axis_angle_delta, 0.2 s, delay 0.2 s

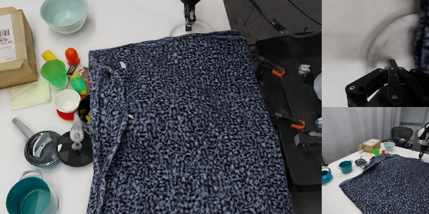R 444 -293 19, -1 20 -98, -1 98 20, 0. Camera 606 569 943, -3 -50 -86, -100 8 -1

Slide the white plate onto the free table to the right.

position: 0.2 0.2 -0.8; rotation: 0.98 -0.21 0.01 0.6
